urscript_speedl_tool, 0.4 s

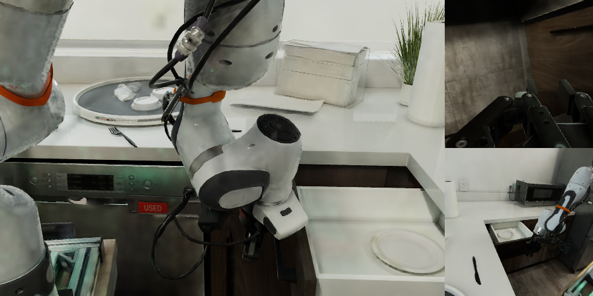R 58 548 715, -9 93 35, 21 -33 92, 28. Camera 667, 0 40 91, 100 0 0

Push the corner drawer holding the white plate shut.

speedl(in_tool([-0.120, 0.020, -0.011, -0.03, -0.09, -0.03]), a=5)
rq_move(170)
